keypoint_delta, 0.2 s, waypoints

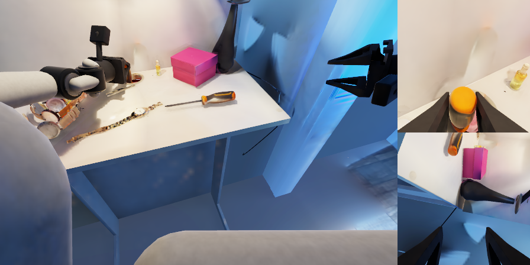R 307 224 412, -79 33 52, -28 -94 19, 44. L -236 297 582, 21 31 93, 98 -2 -21, 27. Base. Camera 348, 0 72 70, 100 0 0

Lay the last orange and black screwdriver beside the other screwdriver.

R500500500501504499498496501 L504497505490502502509502498 B500500501
